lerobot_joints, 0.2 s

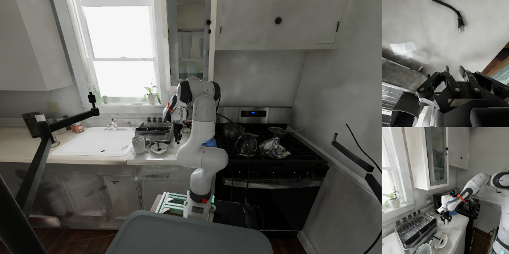R joints 4 8 24 -127 0 134 -97, 467 260 75, -5 5 -100, -81 -59 1, 38. Camera -655 -66 705, 90 17 -39, 18 -98 0
{"j1.pos": 3.6, "j2.pos": 8.4, "j3.pos": 24.4, "j4.pos": -127.5, "j5.pos": -0.4, "j6.pos": 134.1, "j7.pos": -96.7, "grip.pos": 43}

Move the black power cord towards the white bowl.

{"j1.pos": 0.3, "j2.pos": 8.7, "j3.pos": 23.4, "j4.pos": -127.2, "j5.pos": 2.7, "j6.pos": 133.1, "j7.pos": -107.7, "grip.pos": 44}
